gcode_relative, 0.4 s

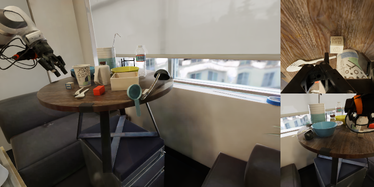R 392 143 80, 25 -43 -87, 87 50 0, 56. Camera 70 -618 206, 74 58 -34, 60 -80 -5

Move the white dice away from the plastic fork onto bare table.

G91 G1 X4.4 Y-12.0 Z-24.2 A-0.1 B0.1 C-0.1 S56.3
